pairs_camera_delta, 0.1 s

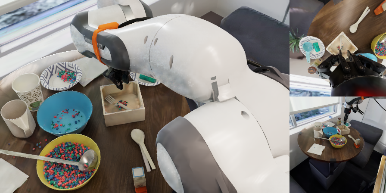R -69 -43 918, 1 67 74, -56 62 -55, 28. Camera 787, -2 -67 -74

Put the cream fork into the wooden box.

position x=-2 y=-1 z=+1 rotation rx=+0.0 ry=+0.1 rz=+0.0 grip=-1
